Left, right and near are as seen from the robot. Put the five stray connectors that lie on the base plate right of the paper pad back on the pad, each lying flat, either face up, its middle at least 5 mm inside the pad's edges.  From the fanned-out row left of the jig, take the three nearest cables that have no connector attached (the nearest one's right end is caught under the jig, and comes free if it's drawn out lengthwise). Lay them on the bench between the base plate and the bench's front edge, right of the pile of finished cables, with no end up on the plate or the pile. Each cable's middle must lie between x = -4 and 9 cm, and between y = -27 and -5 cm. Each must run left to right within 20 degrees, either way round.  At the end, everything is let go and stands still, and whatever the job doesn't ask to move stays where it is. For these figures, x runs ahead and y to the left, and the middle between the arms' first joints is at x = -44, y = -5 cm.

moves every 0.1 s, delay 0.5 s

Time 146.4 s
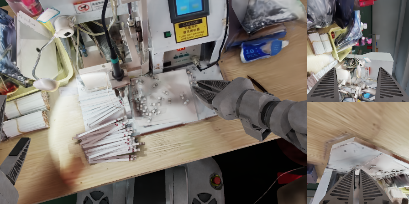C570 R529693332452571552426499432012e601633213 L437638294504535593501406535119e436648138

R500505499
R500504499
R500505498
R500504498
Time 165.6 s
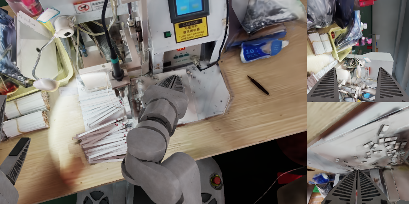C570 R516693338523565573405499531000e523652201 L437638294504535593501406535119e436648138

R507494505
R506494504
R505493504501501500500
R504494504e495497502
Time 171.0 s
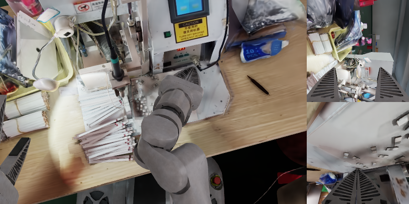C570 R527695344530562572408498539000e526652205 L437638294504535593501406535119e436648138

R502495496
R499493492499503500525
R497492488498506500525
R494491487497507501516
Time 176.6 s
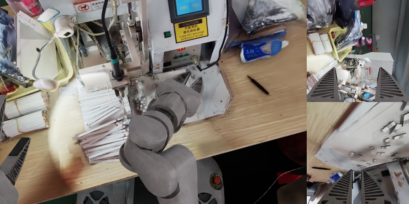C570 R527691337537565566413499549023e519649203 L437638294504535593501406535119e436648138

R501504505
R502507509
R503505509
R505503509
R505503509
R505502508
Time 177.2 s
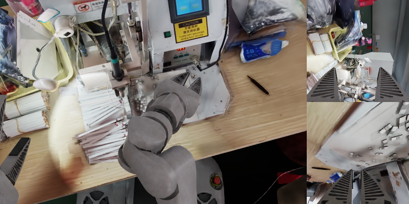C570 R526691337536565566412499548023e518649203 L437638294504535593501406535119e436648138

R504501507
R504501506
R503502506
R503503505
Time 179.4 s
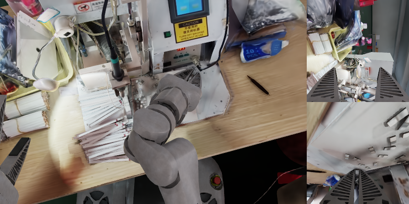C570 R528696342536565567412499548010e520648207 L437638294504535593501406535119e436648138

R494491497500491500500
R493491497500490500500
R495494498501494500500
R499497499
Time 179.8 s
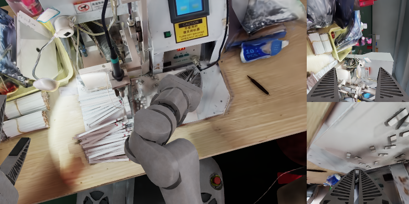C570 R528694341535565567412499547010e520649206 L437638294504535593501406535119e436648138

R498499499
R499498500
R499498501
R499498501
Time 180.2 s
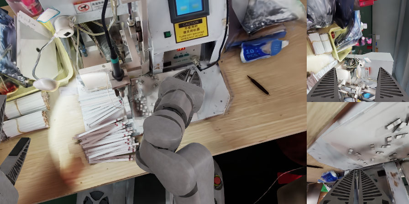C570 R526691340527566571407499537010e523651204 L437638294504535593501406535119e436648138

R499498500
hold
hold
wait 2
R488500491500495500500
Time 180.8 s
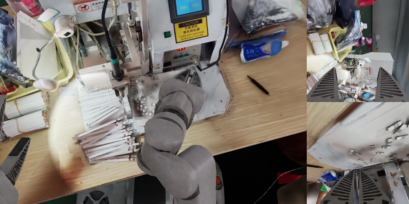C570 R526691340526565571407499536010e524652203 L437638294504535593501406535119e436648138

R476499483499490499500
R474508480499488499500
R476514481500488500500
R489514487499493500500
R499509494
R500504498
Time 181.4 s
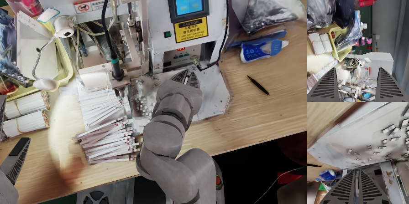C570 R522690338523565573405499531010e525653201 L437638294504535593501406535119e436648138

R500503499
R500502499500500500509
R500501500500500500509
R500501500500500500506
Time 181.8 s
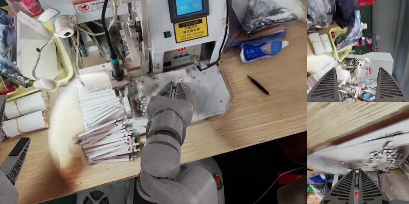C570 R514693333514565575402499519010e529656196 L437638294504535593501406535119e436648138

hold
hold
hold
R500498500
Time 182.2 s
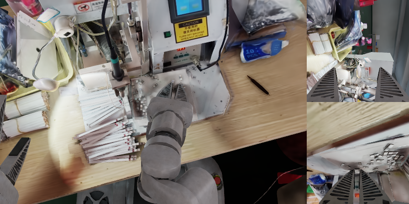C570 R514694332514565575402499519015e529656195 L437638294504535593501406535119e436648138

R500495500
R509491496501499500513
R518489492501498500513
R524491489501498499507
R522492489501498499500
R528493492502497500500
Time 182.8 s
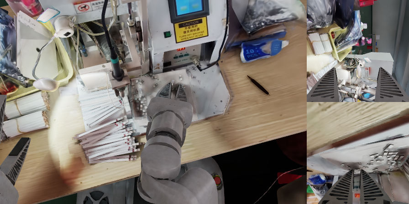C570 R514694332514565575402499519018e530656195 L437638294504535593501406535119e436648138

R534493495502496500500
R536494496502497499500
R531495498502497499500
R527497499502498499500e534503497
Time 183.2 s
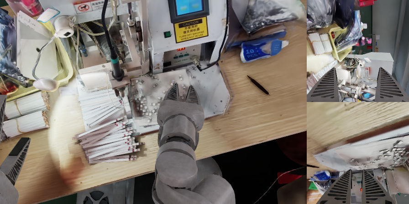C570 R521690329512564576401499516030e534658192 L437638294504535593501406535119e436648138

R527497500501498499500e535502498
R531496502502498498500
R529496502502498499500
R527497501502498500500
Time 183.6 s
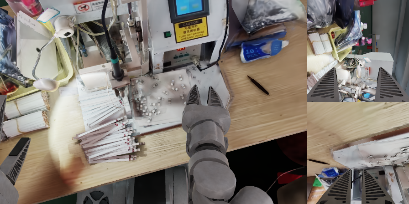C570 R533687327508561578401498512030e544660189 L437638294504535593501406535119e436648138

R526496502502498500500
R526497502502497499500e534495496
R524497503501497499500e533494496
R523498503
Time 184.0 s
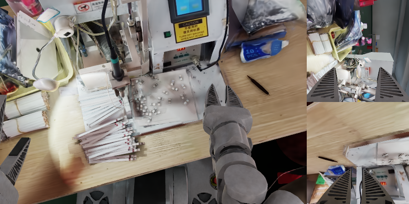C570 R544686327506560580400499508030e557661188 L437638294504535593501406535119e436648138

R518499502501499500500
R510500501e512497495
R510501500
R510500501
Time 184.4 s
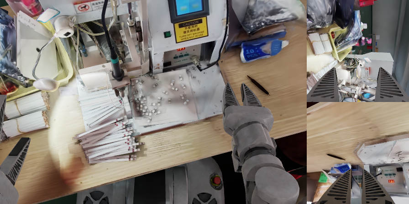C570 R554684328503558582400499504030e568660185 L437638294504535593501406535119e436648138

R509499501501499500500
R507499501
R509500500
R509499501
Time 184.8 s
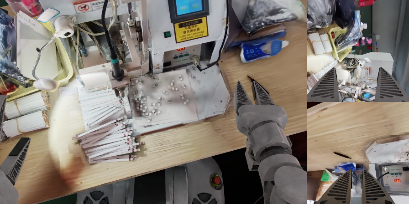C570 R559684329502557582400499503030e574658184 L437638294504535593501406535119e436648138

R508499501
R507499501
R504500501
hold
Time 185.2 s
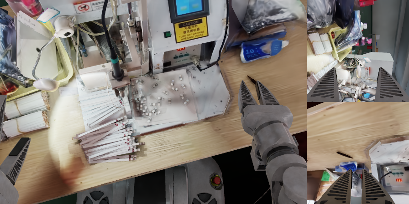C570 R562684329500556583400498501030e577657184 L437638294504535593501406535119e436648138

hold
hold
hold
L501502500502506505460
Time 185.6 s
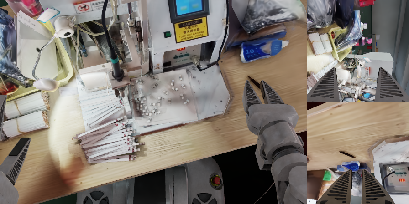C570 R565684330501556583400499502030e578657183 L437638294504535593501406535119e436648138

L502505501504512511460
L505510500503515513460e452481485
L506511500503515513460e453480489
L506510500504515514460
L506511499503515513469
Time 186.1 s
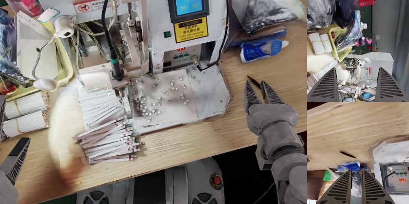C570 R565684330501556583400499502030e578657183 L437638295504535594502406534109e434648137

L506511499503515513484
L505509500504515513500
L505509500504515513500
L505509500504515513500
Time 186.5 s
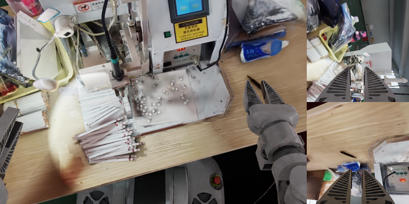C570 R565684330501556583400499502030e578657183 L437640295516530594525406525033e418641133

L504509500504515513500
L503508500504515513500
L503508501504514514500
L503507501504514514500
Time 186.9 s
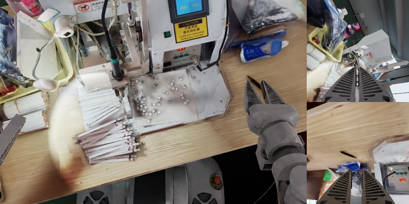C570 R565684330501556583400499502030e578657183 L438643295530528591545412512006e405635134

L503506501504515513500
L502507501504515513500
L502507502504514513500
L502506502504514513500
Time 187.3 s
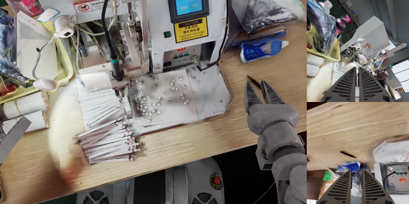C570 R565684330501556583400499502030e578657183 L439647294543529585562421496006e394631139

L502505501505514513500
L502505501505515513500
L502506501504515513500
L502506502504514513500
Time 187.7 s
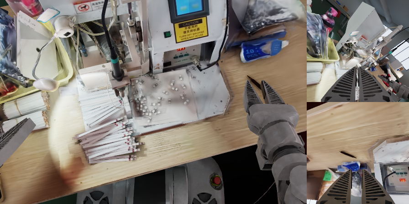C570 R565684330501556583400499502030e578657183 L440650294554533577572435477006e386626146

L502505502504514513500
L502505502505514513500
L502505502505514513500
L502505502504514513500
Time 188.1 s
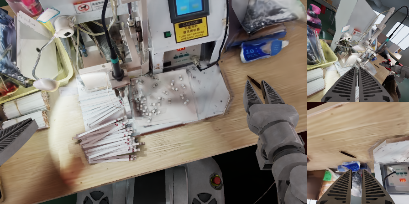C570 R565684330501556583400499502030e578657183 L441653294563539567576451457006e378620155

L501506502505515513500
L501505502505515513500
L504516505504512511500
L508528508503510509500
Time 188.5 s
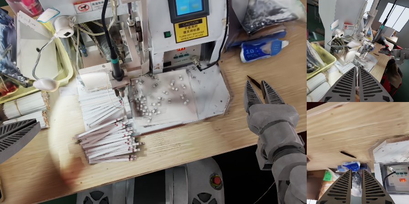C570 R565684330501556583400499502030e578657183 L441656295567547557573468440006e372611164

L508531510503509508500
L504518510504506506500
L503517512504506506500e501503519
L506527513503508507500e502506525
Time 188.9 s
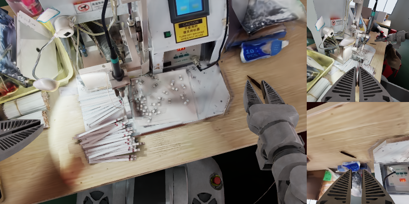C570 R565684330501556583400499502030e579657183 L442660295569556546563485424006e368602173

L507521518505508507500
L503509518505505506500
L502506518504502503500
L503510516e505522509
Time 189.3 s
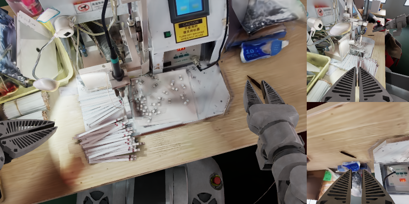C570 R565684330501556583400499502030e579657183 L445673297568562540555493417006e367598183

L503508515e505525506
L506507511
L504506509
L502504507
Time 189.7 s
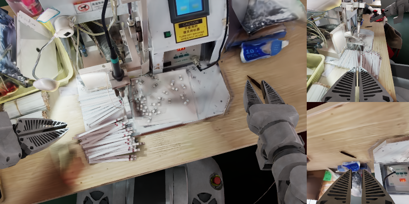C570 R565684330501556583400499502030e579657183 L448683300566566535547500412006e369601192

L502504506
L502504505
L501502505
L501502504
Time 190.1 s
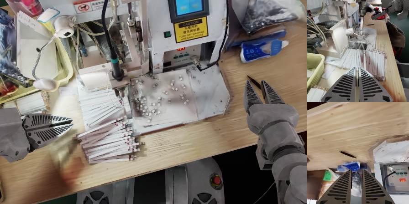C570 R565684330501556583400499502030e579657183 L449688304566566536547501412006e370607195

L501503503
L501503504
L501502503
L501500502
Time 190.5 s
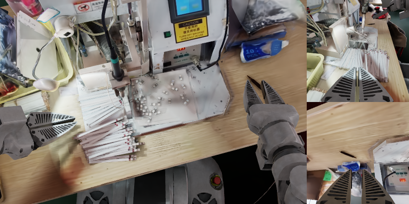C570 R565684330501556583400499502030e579657183 L450690306566566537547501412006e371609196

hold
hold
hold
L506503505
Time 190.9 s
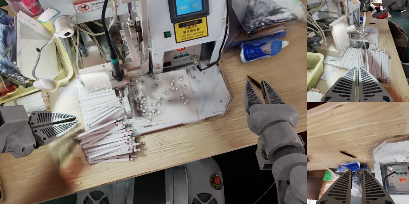C570 R565684330501556583400499502030e579657183 L450692307566566537548502412006e371611197

L512507508
L509503508
L507501508
L507504507
L506503507
L505502506
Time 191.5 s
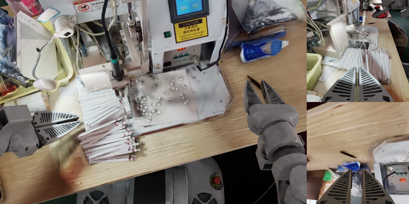C570 R565684330501556583400499502030e579657183 L453693307566566536547501412006e372612199

L503502505
L502503503
L501504502
L500503502
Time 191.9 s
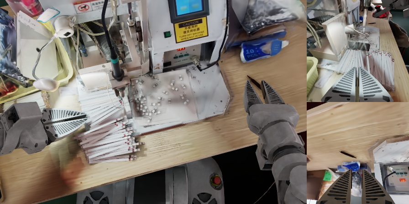C570 R565684330501556583400499502030e579657183 L456695310566565536547502412006e374615201

L499503502
L499503501
L500503500
L499504500
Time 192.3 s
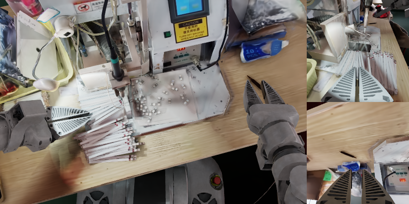C570 R565684330501556583400499502030e579657183 L458696311566565537547502412006e375616202

L499503500
hold
hold
hold
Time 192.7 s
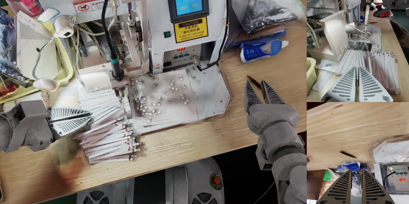C570 R565684330501556583400499502030e579657183 L458697311566565537547502412006e375617203

L500501499
L500502499
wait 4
L499501500499500500494
L499502500499500500494
L498501501
L498501501
L497500500
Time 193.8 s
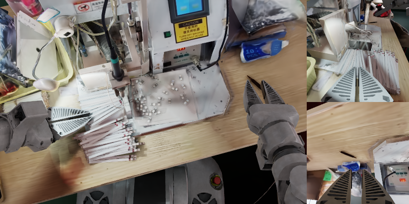C570 R565684330501556583400499502030e579657183 L458698312566565537547502412006e375617203

L495499499
L493499497
L493499496
L493495494
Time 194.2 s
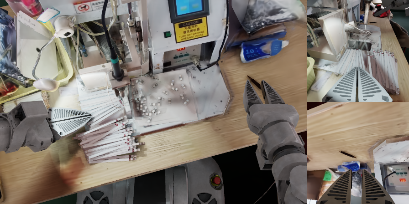C570 R565684330501556583400499502030e579657183 L458698311567565536547501412001e375617203

L492490493
L496482489
L501476486
L501487489
L500499493
